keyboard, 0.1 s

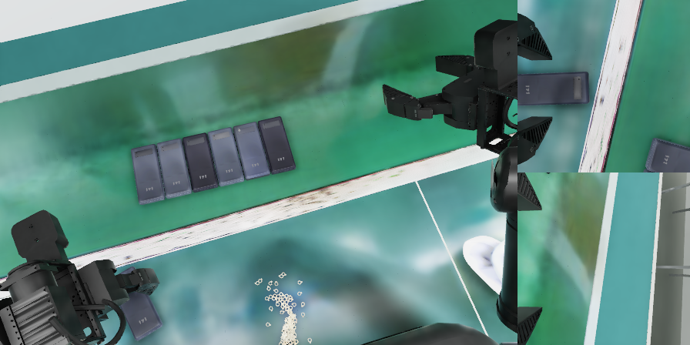R 251 621 416, -42 60 68, 86 2 51, 108. L -211 690 50, 1 100 4, 87 -3 49, 70. Camera 743, 0 93 36, 100 0 0

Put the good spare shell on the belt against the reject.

L> d3 f3 s5 k1 x1
